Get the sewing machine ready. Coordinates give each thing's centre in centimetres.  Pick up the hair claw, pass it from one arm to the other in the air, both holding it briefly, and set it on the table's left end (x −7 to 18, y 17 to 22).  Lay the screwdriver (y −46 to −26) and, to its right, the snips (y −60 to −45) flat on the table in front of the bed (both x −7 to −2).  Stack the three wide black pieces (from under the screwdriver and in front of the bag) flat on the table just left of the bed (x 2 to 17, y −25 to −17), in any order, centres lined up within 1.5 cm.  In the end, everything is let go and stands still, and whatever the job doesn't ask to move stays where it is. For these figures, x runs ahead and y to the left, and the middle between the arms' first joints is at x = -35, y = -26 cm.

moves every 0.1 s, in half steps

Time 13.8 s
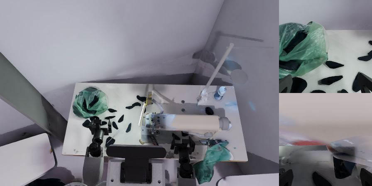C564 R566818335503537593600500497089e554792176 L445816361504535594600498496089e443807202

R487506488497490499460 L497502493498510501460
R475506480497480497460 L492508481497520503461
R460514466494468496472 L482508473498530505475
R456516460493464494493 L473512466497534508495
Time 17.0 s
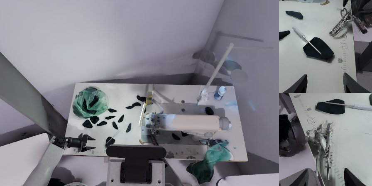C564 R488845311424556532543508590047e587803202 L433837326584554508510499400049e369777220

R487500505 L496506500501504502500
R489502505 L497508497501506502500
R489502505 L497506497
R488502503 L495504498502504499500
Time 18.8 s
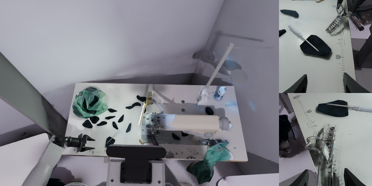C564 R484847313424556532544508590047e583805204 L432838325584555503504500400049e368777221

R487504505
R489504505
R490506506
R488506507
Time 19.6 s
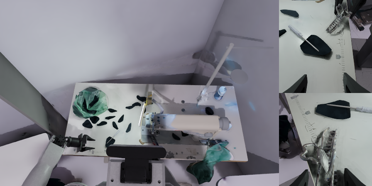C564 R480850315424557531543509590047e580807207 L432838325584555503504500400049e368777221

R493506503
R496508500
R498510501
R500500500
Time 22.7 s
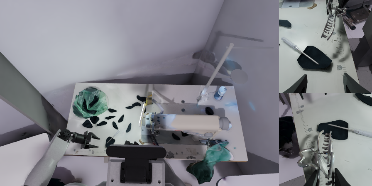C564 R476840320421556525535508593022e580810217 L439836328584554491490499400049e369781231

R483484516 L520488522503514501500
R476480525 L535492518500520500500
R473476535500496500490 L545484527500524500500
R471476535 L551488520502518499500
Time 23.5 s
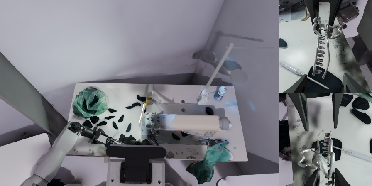C564 R469835327420556522532508594022e575813227 L452835331581555478474499403049e372785243

L522496495
L514498497
L513500495
L516498496
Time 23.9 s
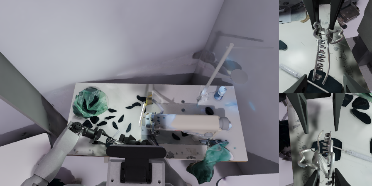C564 R469835327420556522532508594022e575813227 L453835330581555478474499403049e372786243

L519498494
L521498494
L519498494
L513498495
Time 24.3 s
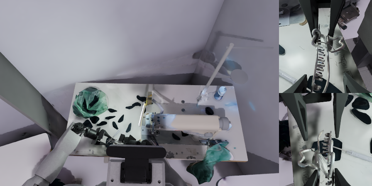C564 R469835327420556522532508594022e575813227 L456835329581555478474499403049e373786242

L506498498
hold
hold
L503500503500500500460
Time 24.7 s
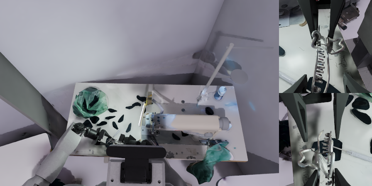C564 R469834327420556522532508594022e575813227 L457835329581555478474499403041e373787242

L506500509500500500460
L505500507500500500466
L505498502500500500478
L504498498500500500478
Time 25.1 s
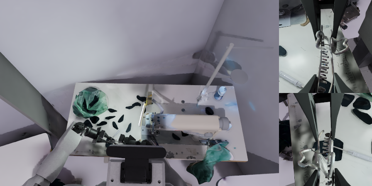C564 R469835327420556522531508595022e575813227 L457835330580555478474500403023e373787243

L502500499500500500478
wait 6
R501500502500500500528
R501500502500500500528
R500500500501498502524
R499500498501498502506
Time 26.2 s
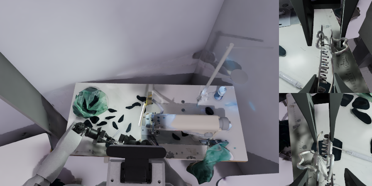C564 R469835327420556522532508594048e575813227 L458835330580555478475499403023e373787243

hold
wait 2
R514498497 L471498508
R527496493501504502500 L441498515500498500490
R521498494 L451500513
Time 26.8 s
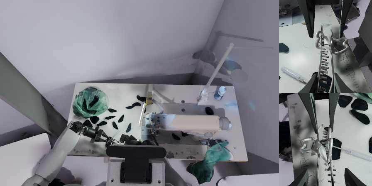C564 R471834327420555523533508594049e576813225 L452834333581555479475500403023e372786243

R531504492502508504500 L444506510499482503490
R541502494505514507500 L439506503497470499490
R534504493502512506500 L455512490496478500490
R536508488502512504500 L455516484496478502490
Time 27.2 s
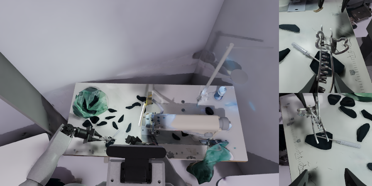C564 R478834327420551531540506591049e578811217 L442835334583556492490500400023e368781236

R543502494506516509500 L448510495498470501490
R535502497504514505500 L458500502499476498490
R534508488500514504500 L457514485496478500490
R544504491503516507500 L449512491497468499490
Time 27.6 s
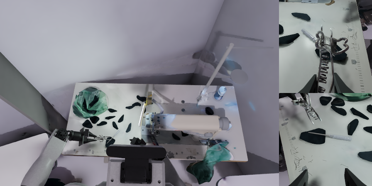C564 R486834327422546541549505587049e579808208 L433835336583555508509501400023e367778228

R563506496505522507500 L432506497500458500490
R561514490502524506500 L434518481496460500490
R558514489500524506500 L436518476495462498490
R558514489500522504500 L439518473497462497490
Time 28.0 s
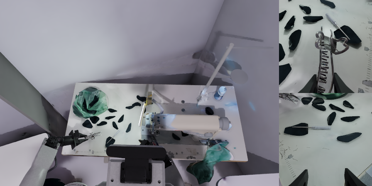C564 R499836327428543555563505578049e579803197 L418837335577556531537501407023e369775215

R562514492501524502500 L437516474497460499490
R562514494501524502500 L437514474497460499490
R560518493499524503500 L439516466498462496490
R560520493498524501500 L438518465498460496490
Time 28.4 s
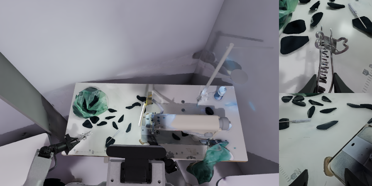C564 R512839327439542567575504566049e577799188 L404839332565555552561501421023e376775201

R561522495497526499500 L436518465499460498490e572522428
R560524493496524500500 L440516464497462499490e581530435
R534516493496514502500 L463512474499474498490e569530457
R528514495497512499500 L468508479501476497490
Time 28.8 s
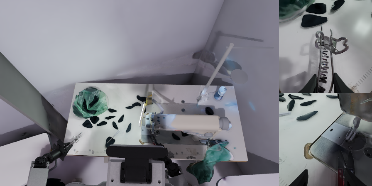C564 R523842327449543574583505555049e574796183 L394842326553555564577500437023e388780190

R532512498497512499500 L465508482500478500490
R530512499497512499500 L460504486500478500490e556524477
R524512497497510499500 L471506486500484500490e559530485
R516508498497506499500 L485514489501488497490
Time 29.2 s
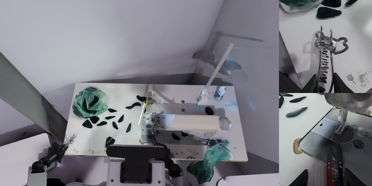C564 R527844327454545577587505549049e572795181 L387842324544556571585500447023e396783186

R512506497498506501500e507496497 L496520495501492497490
R513504499 L492518497e532524504
R510506498499502498500 L489514500500496500490e535528507
R509508496499502498500 L491510504502494499490
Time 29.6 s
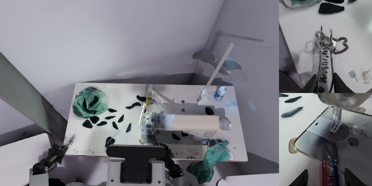C564 R529844327456545578588505546049e572794181 L386845323542555572586500449023e402787187

R507506497499504498500 L495514498500494500490
R509506496 L494516496
R507504497 L495512498e529520508
R506502498 L496506500e526520507
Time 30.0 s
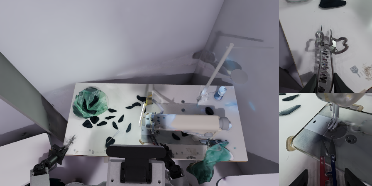C564 R530845327458546578589505545049e573794180 L385848322541556572587501450023e405789187

L500500504
hold
hold
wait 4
R498504505498500501507
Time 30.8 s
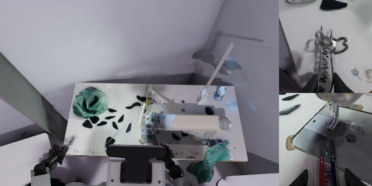C564 R531845326458546578589505545050e573794180 L385848323541555573587500451023e407791188

R496506510498500501507
R496506512
R496504517
R493504516
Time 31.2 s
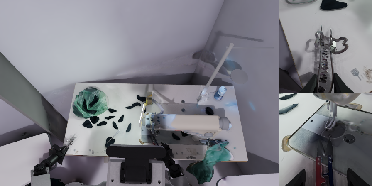C564 R531847328458546578589504545055e572795182 L385848323541555573587500451023e407791188

R493506514
R491504515
R491506515500498500500e509510518
R493504514e511510517
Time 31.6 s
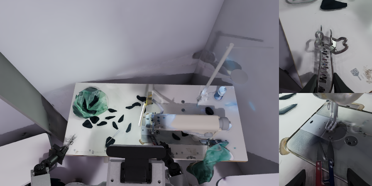C564 R529848330458546578589505545055e572797184 L385848323541555573587500451023e407791188

R494504513
R497508514
R498506512
R499506509
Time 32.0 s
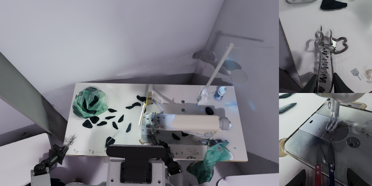C564 R529849332457546578589505546055e572798186 L385848323541555573587500451023e407791188

R498508505
R497512503
R499512503
R499514503
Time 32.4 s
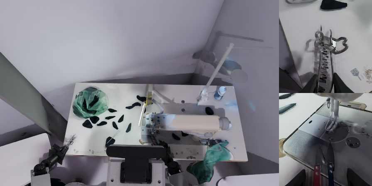C564 R529850332457544579589505546055e572798186 L385848323541555573587500451023e407791188

R500500500500500500500
R500500500
hold
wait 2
R500502500500500500460 L500500500500498500528
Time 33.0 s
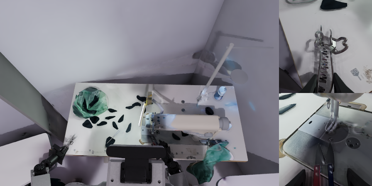C564 R528850332457544579589505546048e572799186 L385848323541555573587500451024e407791188

R500502500500500500460 L500500500500498500528
R503502501500500500460 L502500499500500500524
R503502503499502498480 L500500500500500500506
R504502500499502498485
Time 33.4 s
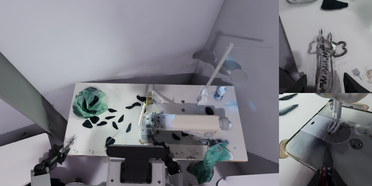C564 R528850332456544578588505546016e572799186 L385848323540556573587501451049e407791188

R502504499500500500485
R503502501500500500485
L491486478
L480472456
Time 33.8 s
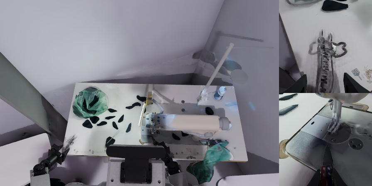C564 R528850332456544579588505546016e572799186 L384845322540555573587501451049e408790187

L512472465498502501500
L555486482494506502500e544506482
L584490499494508500500e556520495
L581484515498506501500
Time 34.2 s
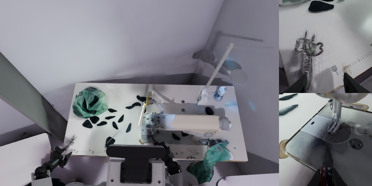C564 R528850332456544579588505546016e572799186 L393843317542558570586499449049e414790182

L575486515499506503500
L569486515498506505500e533514502
L569490515497506503500e539518506
L574494518496504502500
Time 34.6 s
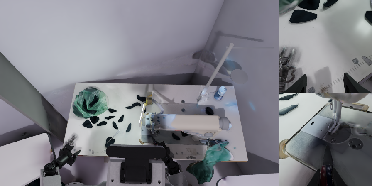C564 R528850332456544579588506546016e572799186 L407841320543561566584500445049e419792183

L578492522496506502500
L571492525497506503500
L567494527497506503500e523520519
L565494528497506503500e523522521
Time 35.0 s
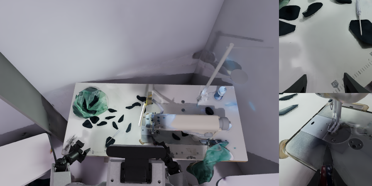C564 R528850332456544579588506546016e572799186 L421841324545564562581500442049e422795185

L569494532499506503500
L572498534499506503500
L566500534497504503500
L563500537497504503500
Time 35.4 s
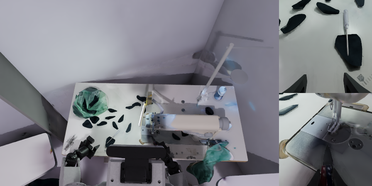C564 R528850332456544579588506546016e572799186 L436842329546567558579499439049e425799190

L563500539499506503500
L561502540500506504500
L558504541500504504500
L553506539497504503500
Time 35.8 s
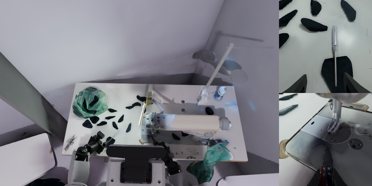C564 R528850332456544579588506546016e572799186 L449842336547568556576499436049e427803197

L542506535
Re512500502 L533504528499502503500
Re512500502 L518502518
L516504513
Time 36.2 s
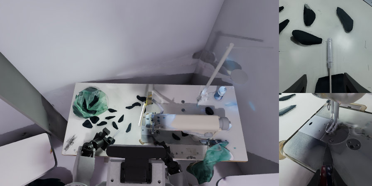C564 R528850333457544579589505545016e573799187 L455843341548569554575499434049e428806203

R496502495 L516506513499502503500
R497500497 L518504512
R497500497 L516502513
R497500497 L511502511
